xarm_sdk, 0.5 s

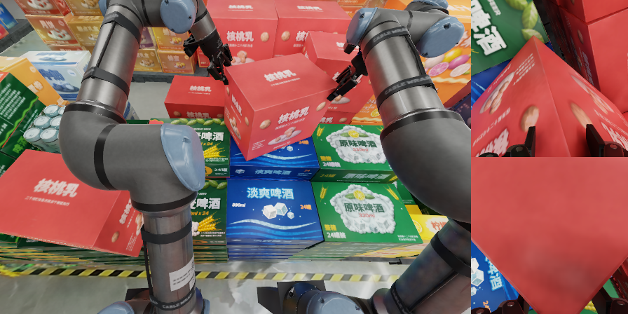R 662 -401 1232, 1 43 -90, 90 -40 -18, 63. L 747 -18 1248, -4 -44 -90, 91 -39 15, 52. Camera 90 -10 1671, 56 -4 -83, -4 -100 2
right.set_servo_cartesian([662.2, -401.2, 1232.2, -168.9, -23.1, 61.5])
right.set_gripper_position(609)
left.set_servo_cartesian([746.9, -18.1, 1247.6, 170.3, 24.3, 62.8])
left.set_gripper_position(508)

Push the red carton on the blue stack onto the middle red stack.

right.set_servo_cartesian([652.0, -410.3, 1234.1, -168.8, -23.7, 62.0])
right.set_gripper_position(849)
left.set_servo_cartesian([750.8, -13.1, 1266.4, 170.1, 24.7, 62.6])
left.set_gripper_position(849)
